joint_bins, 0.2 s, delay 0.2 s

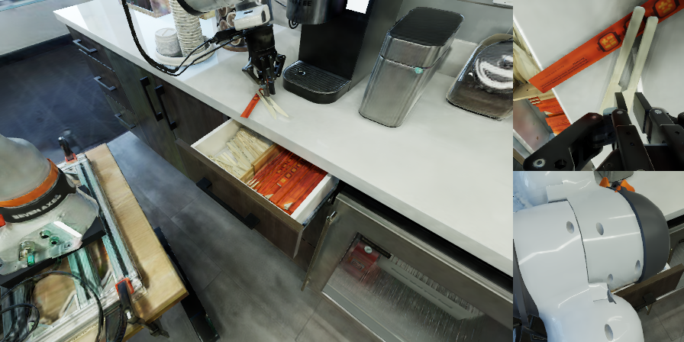R joints -14 20 19 -113 -33 127 117, 601 -31 47, -1 -32 -95, 100 -6 0, 14. Camera 190 -531 451, 38 53 -76, 80 -60 -2

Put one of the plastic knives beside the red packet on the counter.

130 133 127 133 128 125 134 44
